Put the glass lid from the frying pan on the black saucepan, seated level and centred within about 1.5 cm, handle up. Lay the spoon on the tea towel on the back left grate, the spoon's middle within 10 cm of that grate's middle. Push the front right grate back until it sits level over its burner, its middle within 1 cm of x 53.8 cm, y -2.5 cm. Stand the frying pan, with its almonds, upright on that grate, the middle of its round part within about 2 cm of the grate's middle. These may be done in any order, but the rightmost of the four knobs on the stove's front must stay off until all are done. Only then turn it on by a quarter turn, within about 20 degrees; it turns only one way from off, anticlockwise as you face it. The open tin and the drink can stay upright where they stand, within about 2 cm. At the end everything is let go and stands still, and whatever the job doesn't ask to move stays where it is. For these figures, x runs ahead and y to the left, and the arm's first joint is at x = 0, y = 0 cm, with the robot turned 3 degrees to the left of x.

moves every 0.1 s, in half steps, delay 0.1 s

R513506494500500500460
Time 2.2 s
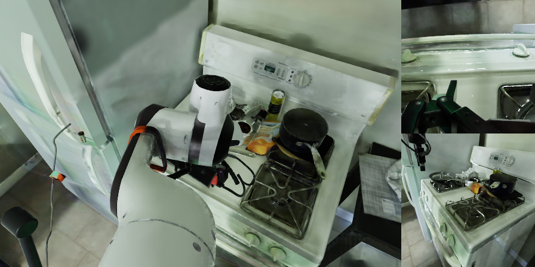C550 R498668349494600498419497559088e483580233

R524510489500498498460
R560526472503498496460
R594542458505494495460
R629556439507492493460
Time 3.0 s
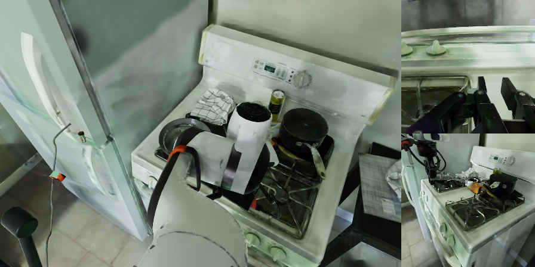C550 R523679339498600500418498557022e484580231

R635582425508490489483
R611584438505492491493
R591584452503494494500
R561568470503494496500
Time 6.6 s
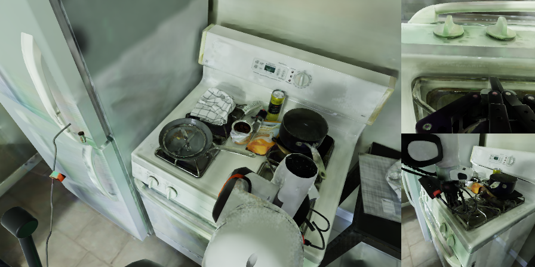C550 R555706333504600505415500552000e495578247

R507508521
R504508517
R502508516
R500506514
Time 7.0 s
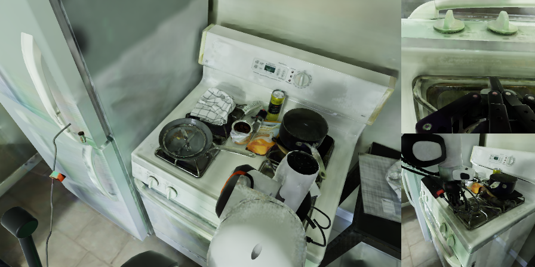C550 R556706335504600505415500553000e497578249

R498506512
R497504508
R495502505
R496502501
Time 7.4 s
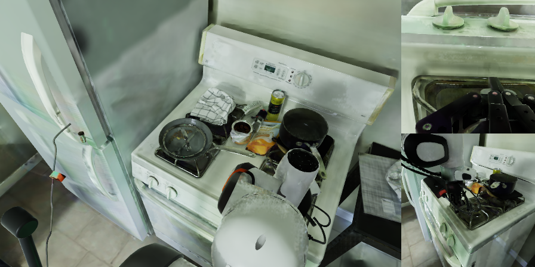C550 R557707336503600505415501552000e498578251

R496502501
R492488503
R488476502
R477440503
R466406499
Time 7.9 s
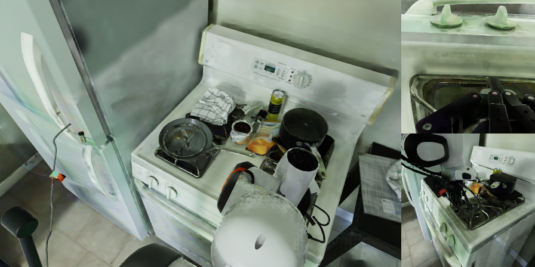C550 R556706337503600505415500552000e497578250

R447368503500500500500
R433342505502498500500
R417344519504490499540
R407356530506484499540
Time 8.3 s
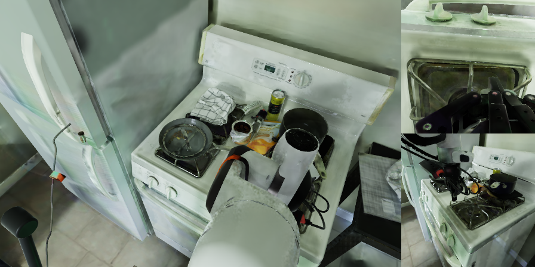C550 R550690341502600506413499549002e493578243

R401390547508474497540
R401420559510468497538
R404452570510460497528
R409472577510454499519
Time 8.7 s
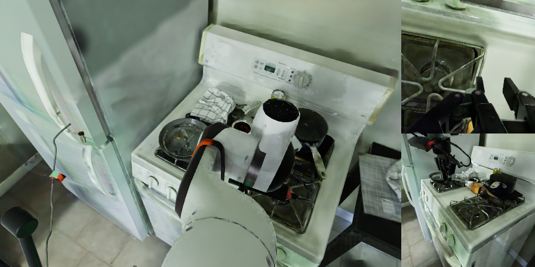C550 R535673351502599513406497535035e489579236

R414482583512452498510
R419488592514452498500
R420492596516450498500
R420492598516450498500
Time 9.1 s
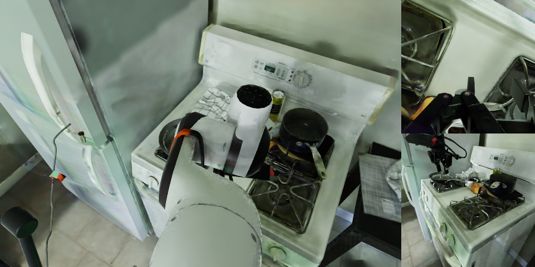C550 R520670364498598520401496510050e491579238

R418492602517452496500
R417494604515452496500
R413502609514456498500
R410512613512460498500
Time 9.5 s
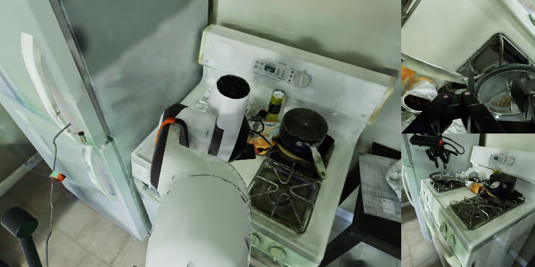C550 R507669379493596528401497484050e494578247

R412526615510468497500
R414536618508474499500
R425540605506482499500
R439542593504488501500
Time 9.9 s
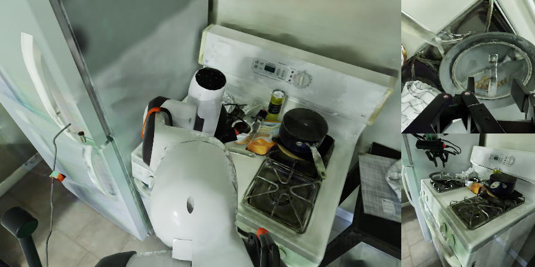C550 R492673395489594532405499468050e495578260

R461532567502494498500
R477520549
R492506529
R502494514
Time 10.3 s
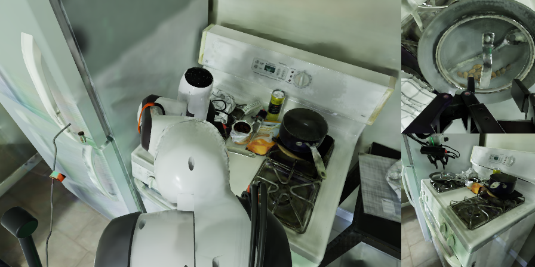C550 R484680405486594532407498464050e496581272

R505490505
R508488501
R508490499
R508492497
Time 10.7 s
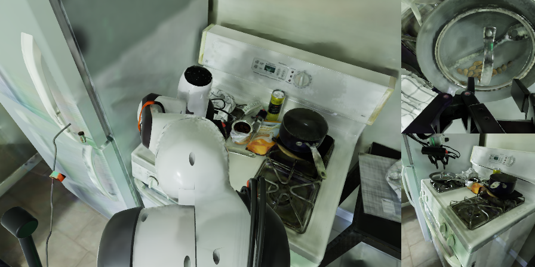C550 R484680407486594532407499463050e496581274

R506492497
R504494497
R503494494
R503496494
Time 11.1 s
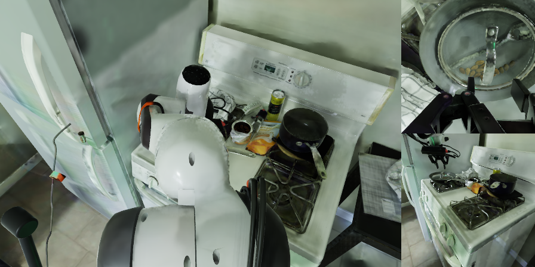C550 R484679407488594532407500464050e496581274

R503496494
R505498495
R503500494
R503502494
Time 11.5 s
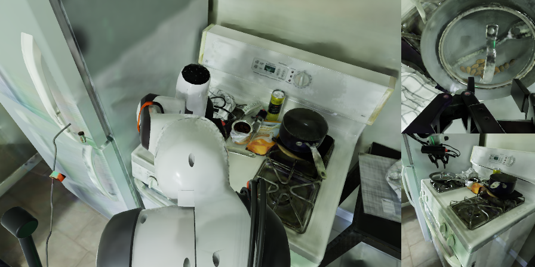C550 R485678407488594533406501465050e496581273

R501504494
R501504494
R501502494
hold
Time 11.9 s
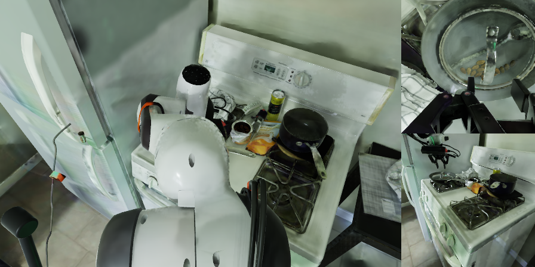C550 R485679406488594532406500465050e496581273

hold
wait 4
R497510504
R495520507
R492536515
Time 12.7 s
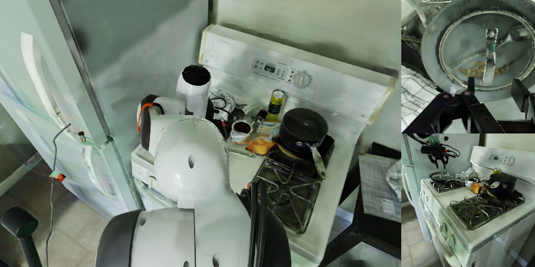C550 R485679406488594532406501465050e496581273

R491552523
R492562531
R491566535
R491556533
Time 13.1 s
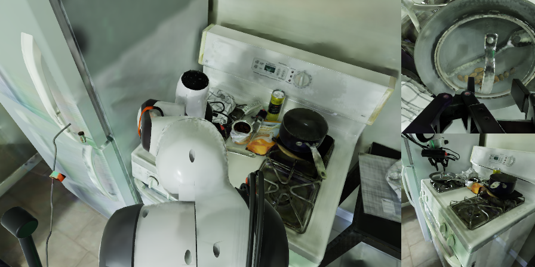C550 R484685406488594531407500464050e496582276

R492544531
R492526527
R495514526
R495506524
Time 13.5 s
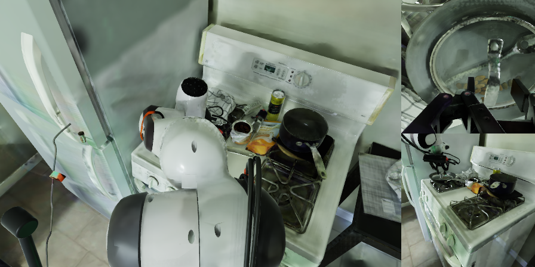C550 R483691408488594531407500464050e496583280

R495504522
R495504522
R495504522
R495504520502500502460
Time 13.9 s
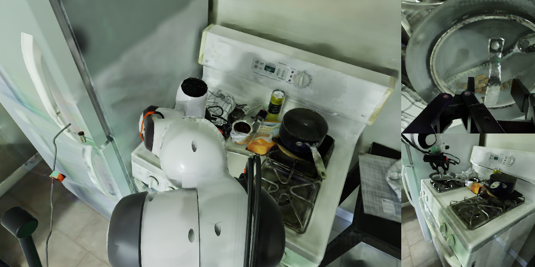C550 R483691408488594531407500464050e496584280

R496504516500500502460
R497504510500500502460
R497502504500500500463
R498500500500500500473
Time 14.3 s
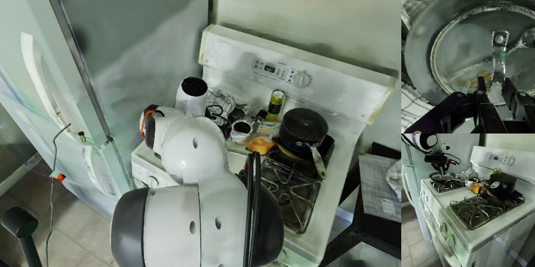C550 R483692411488594532407500464022e497584282

R498498498500500500483
R498498498500500500484
R498498498500500500484
R498484498
R498472498
R498434498
R503398496
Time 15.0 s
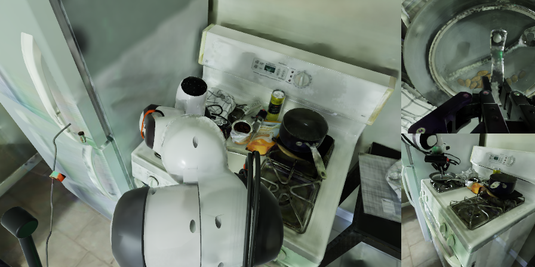C550 R483691411488594532407500464016e497584282

R525364493
R548344490
R592360488
R627384489
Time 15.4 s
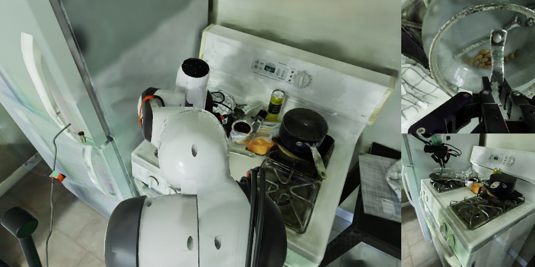C550 R485675412488594533406500465016e497583278

R653416490
R662438494
R662450498499496504490
R657452501499498504490
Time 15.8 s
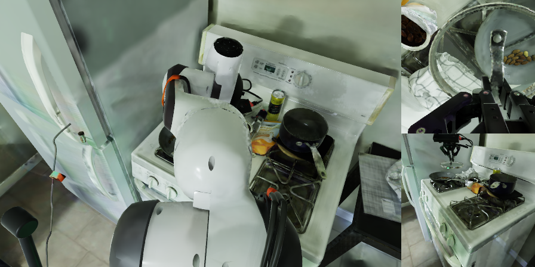C550 R508663412491594533406502467016e499582274

R653458504499504504490
R650462508499508504490
R648468512502516502490
R647472514502522502490
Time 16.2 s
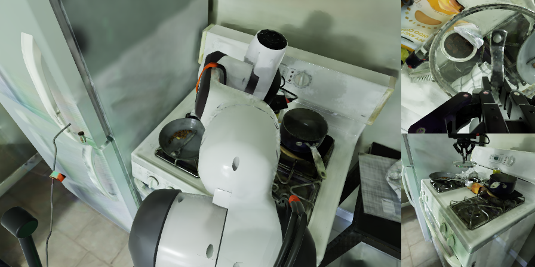C550 R533658411493594533404502473016e504583276

R644480511502528502490
R642484511502536502490
R636488510500542500490
R634490510500548498490
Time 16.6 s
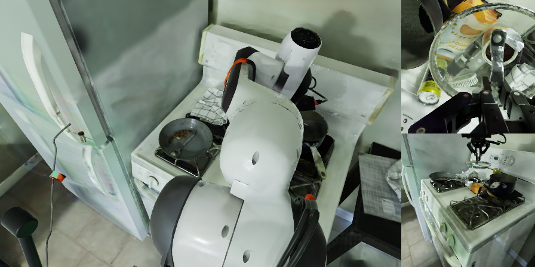C550 R556657412499594535401503489016e509585280

R634494510501552496490
R636494512503554496490
R638498512503552496490
R637500514505550495490
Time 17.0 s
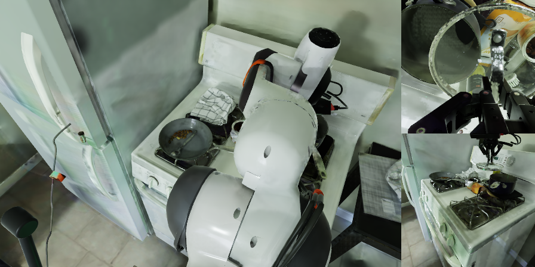C550 R575658413509594533401504516016e513588285

R621510514503538496490
R607520514503528496490
R579522513503516496490
R559518510503508496490
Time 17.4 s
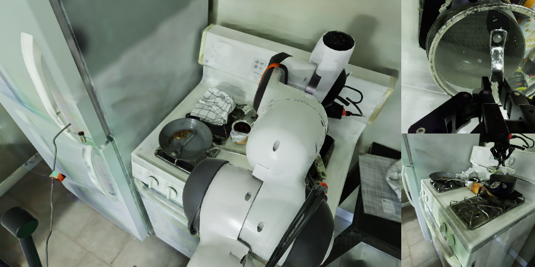C550 R591661414516594531406505535016e517592291

R537504507
R524492505
R516484502
R514482500
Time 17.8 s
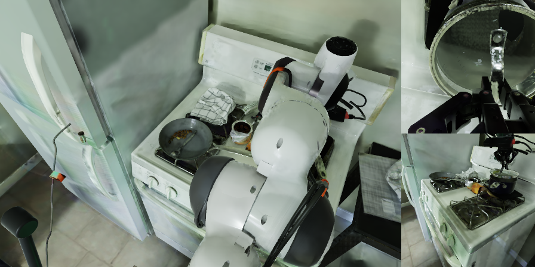C550 R595665415518593531407506537016e519595294

R514484498
R512486498
R510490497
R506494497
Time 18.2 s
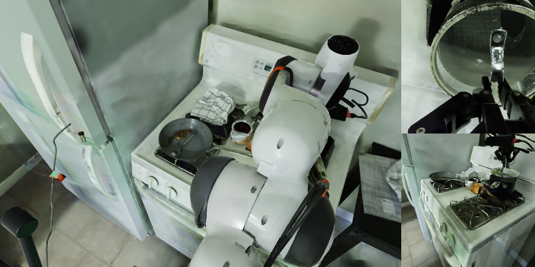C550 R596663415518593532407506537016e519595294

hold
hold
hold
hold
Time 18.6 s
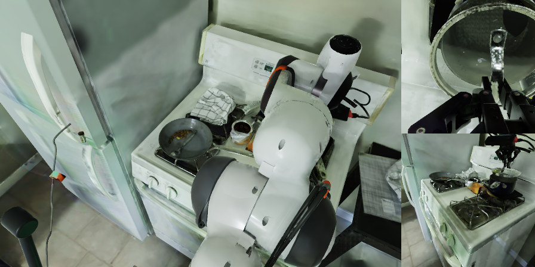C550 R597663415519593532407506537016e520595294

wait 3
R498506498498500502490
R498512498
R498520498496500503490
R498526498495500505490
R498530498496500503490
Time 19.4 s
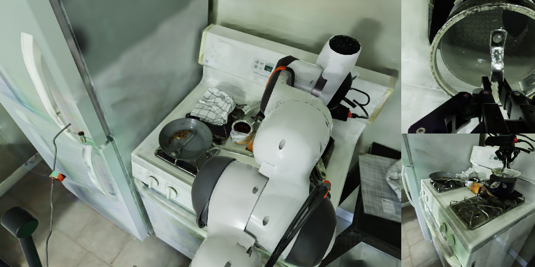C550 R597664415518593531407506537016e520595294

R498530500
R496530499
R496528499
R498528500
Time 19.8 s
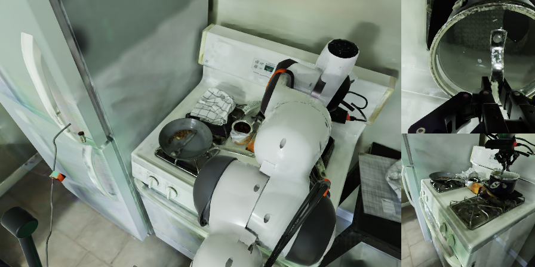C550 R597667415517594530407505537016e521596295

R498526500
R498520500
R498514500
R498508500
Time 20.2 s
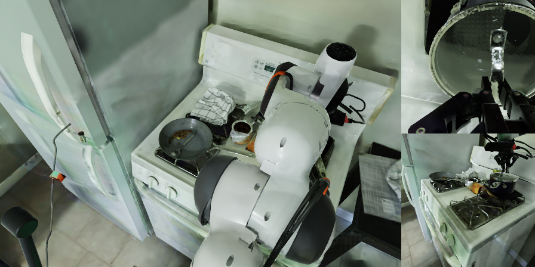C550 R597670414517594529407505537016e521597296

R500506500
R500506500
R498506500
R498504500
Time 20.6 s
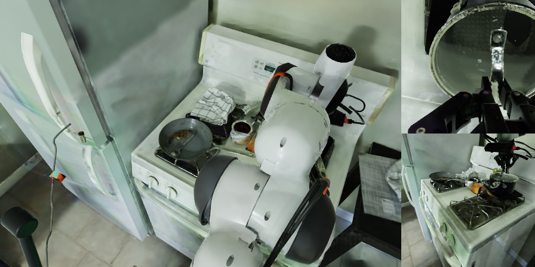C550 R597671415517594529407506537016e521597296

R496504497
R496504497
R496504497
R496504497
R496504497
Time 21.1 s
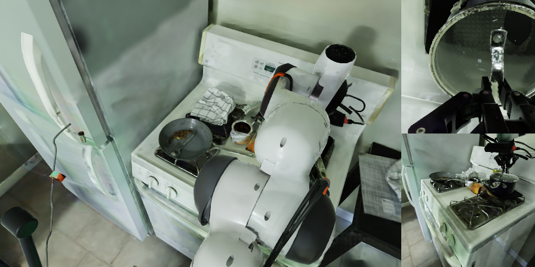C550 R597671415518594530407506537016e521597295

R496504497
R496504497
R496504497
R496504497
R496504497
R496504497
R498504498
R498504498
R498504498
R498504498
R498504498
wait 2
R498502498500500502524
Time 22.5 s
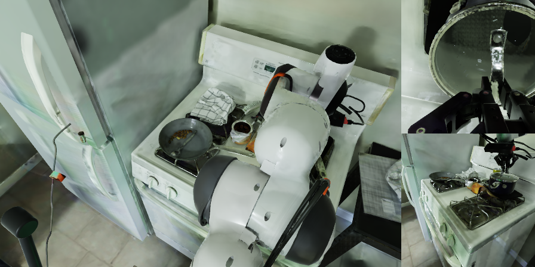C550 R597671415517594530407505537016e521596295

R498502498500500502524
R497490496500500502524
R499470494500500500516
R490434487500500498506
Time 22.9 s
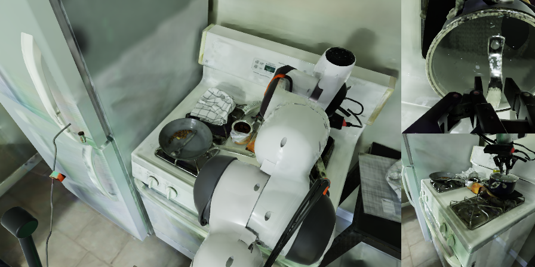C550 R596672414516594530407504537037e520596295

R479406477
R447408473502502498495
R419424471503504496495
R379458470503508496500
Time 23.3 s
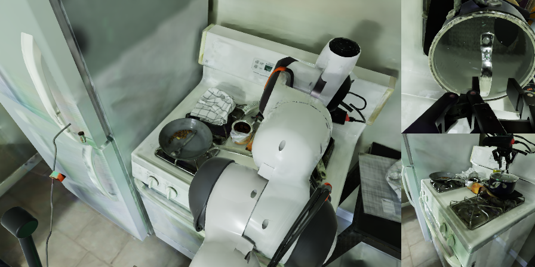C550 R592663412515594531407503537038e518593291

R353486466501512496500
R341500466503514494500
R339504466505514495500
R341502464507514493500
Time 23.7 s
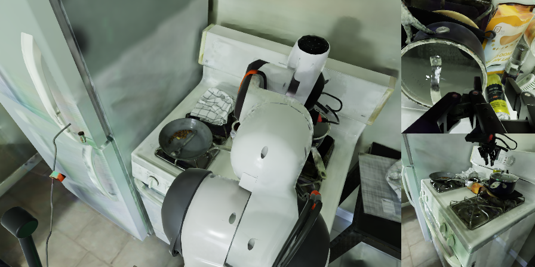C550 R569663408514595529408501540035e510586282

R345498465507514493500
R347496467509514493500
R348494472509514493500
R350494474511516493500
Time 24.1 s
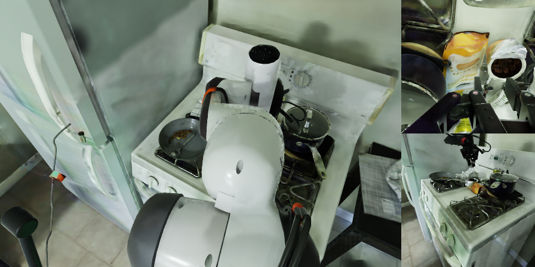C550 R543667403515595528410501544035e503581272

R350494476511516493500
R351498482511514493500
R352502488513514494500
R355514499513512496500
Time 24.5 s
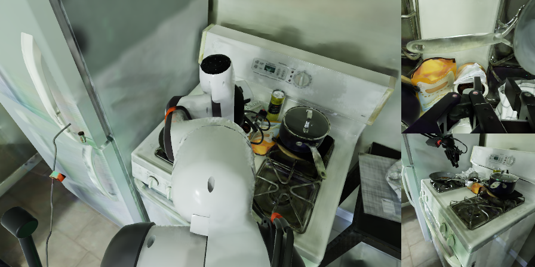C550 R517670398517595527413501549035e498579265

R358526509513512496500
R368542521513510496500
R376554534513508496500
R399558545510506497500
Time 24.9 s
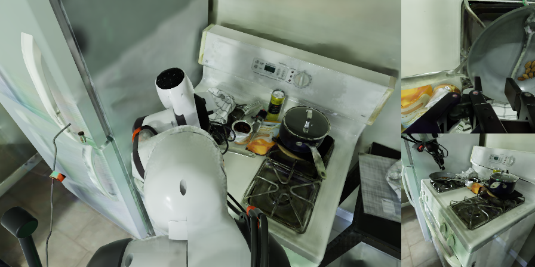C550 R494677395519594528415502552035e494579264

R418556554510506499500
R446540555510504499500
R464522556510504499500
R479500554510504499500
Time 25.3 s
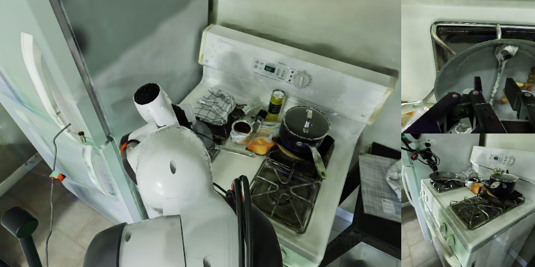C550 R482689395519594527415502553035e493580271

R487484551510504497500
R492476547510502497500
R492476543510502497500
R492476541510502499500
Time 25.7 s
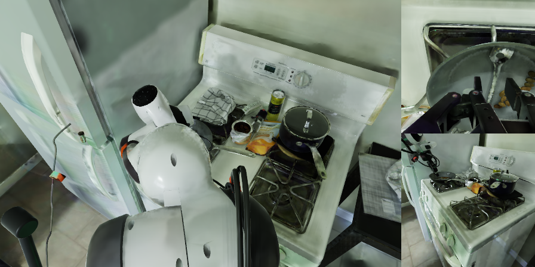C550 R480690397520594528416502554035e493581273

R492478541510502499500
R493482535508502499500
R495490524
R498498514
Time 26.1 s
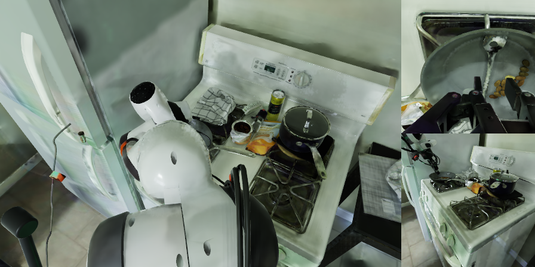C550 R480688401521593531416500554035e493582274

R499502506
hold
hold
R503498496
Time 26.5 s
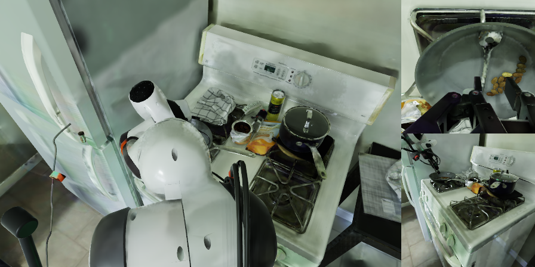C550 R479688402521593531416500555035e493582276

R503498496
R503498496
R503498496
R503498496
R503498496
R503498496
R503498496
R503498496
R503498496
R503498496
R501500496
R501500496
R501500496
hold
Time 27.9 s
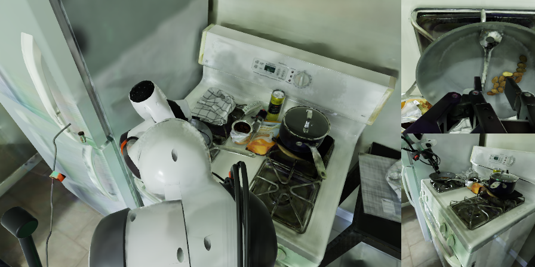C550 R479688402521593531416500555035e493582276

hold
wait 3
R501512504500500500493
R505522507500500500493
R508542513500500500494
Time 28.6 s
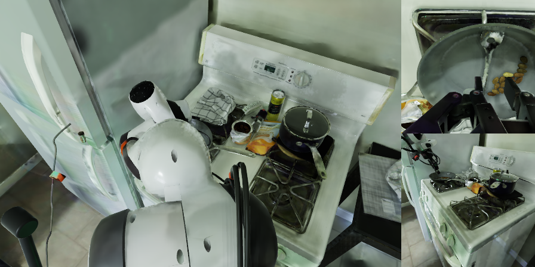C550 R480688402521593531416500555031e493582276

R511558522
R512568528
R512572532
R508560529
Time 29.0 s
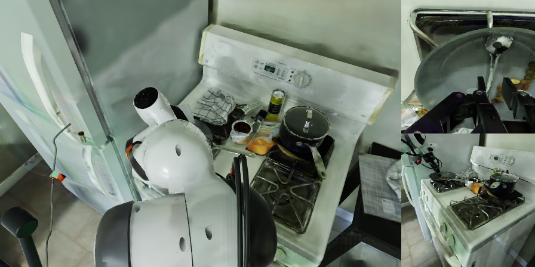C550 R482694403521593532416501554028e494583279

R506548529
R502530527
R501516524
R499508522
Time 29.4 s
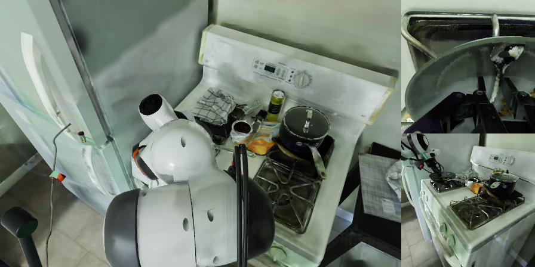C550 R483701404521593531416501554028e494585283

R499504520
R499504520
R500506516
R501506510500502500472
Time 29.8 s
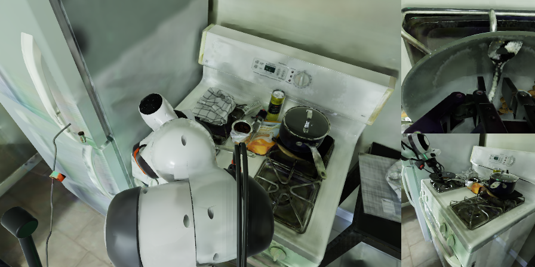C550 R483701405521593532416500554028e494585284

R499504506498502500472
R500502500498502500475
R500498498498500500485
R501498494498500500492
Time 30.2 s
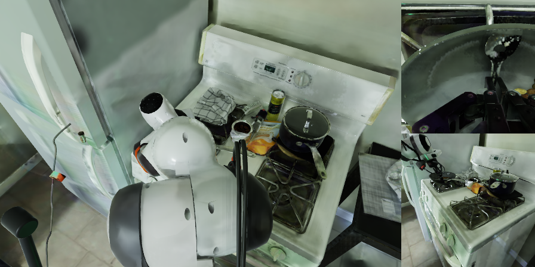C550 R483702407521593532416500555008e495586286

R501498494498500500492
R501498494498500500492
R501498494
R501486494
